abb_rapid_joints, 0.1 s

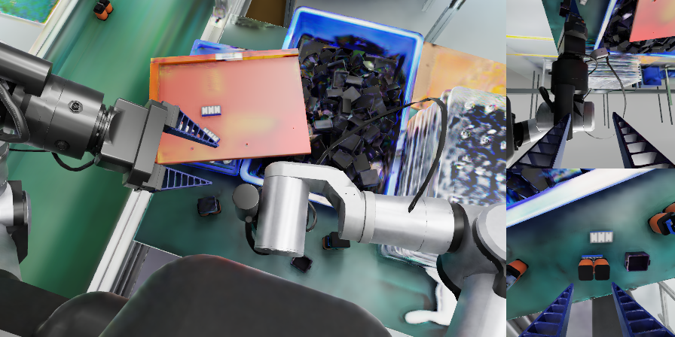R joints -81 -35 77 -116 -73 84 27, 248 -19 92, 6 0 -100, -29 -96 -1, 53. L joints -26 49 22 -132 110 92 -69, 282 103 365, 14 -81 -57, 99 17 0, 57. Camera 143 -10 835, 30 10 -95, 30 -95 0
T_ROB_R: MoveAbsJ [-81.3,-34.9,77.3,-115.9,-72.6,84.4,26.8], vmax, fine, tool0;
T_ROB_R: g_MoveTo 52.8;
T_ROB_L: MoveAbsJ [-26.4,49.3,22.0,-131.9,109.7,92.0,-68.7], vmax, fine, tool0;
T_ROB_L: g_MoveTo 56.8;

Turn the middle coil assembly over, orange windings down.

T_ROB_R: MoveAbsJ [-78.3,-33.2,80.8,-112.7,-68.7,81.8,25.7], vmax, fine, tool0;
T_ROB_R: g_MoveTo 70.6;
T_ROB_L: g_MoveTo 57.2;
